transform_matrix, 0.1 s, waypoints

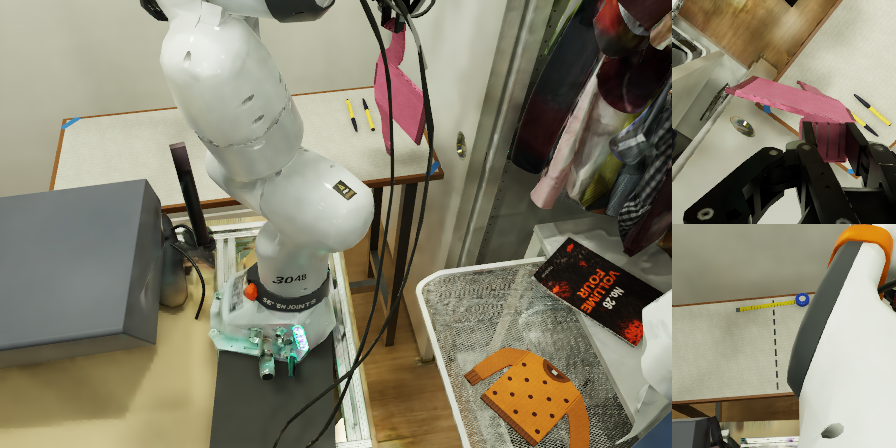R 410 -183 354, -1 0 -100, 70 72 0, 27. Camera -564 -47 932, 65 -2 -76, -3 -100 0
matrix: -0.716 0.698 -0.006 0.410 0.698 0.716 0.000 -0.183 0.004 -0.004 -1.000 0.354; gripper: 0.027

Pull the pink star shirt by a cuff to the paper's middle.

matrix: -0.700 0.714 -0.003 0.466 0.714 0.700 0.009 -0.149 0.009 0.004 -1.000 0.354; gripper: 0.000
